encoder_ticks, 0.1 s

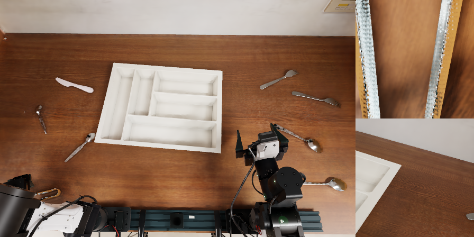R joints 3 2 0 -5 -4 -14, 245 -222 172, 98 12 -14, 15 -96 23, 94. L joints 77 92 44 -41 1 -30, 56 480 13, 1 -2 -100, 96 29 1, 82. Camera 15 2 801, 39 1 -92, 1 -100 0
2084,2067,2048,1987,2008,1885,94,2921,3098,2547,1583,2060,1712,82

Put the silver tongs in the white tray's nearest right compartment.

2084,2067,2048,1987,2008,1885,94,2920,3119,2538,1604,2056,1719,78
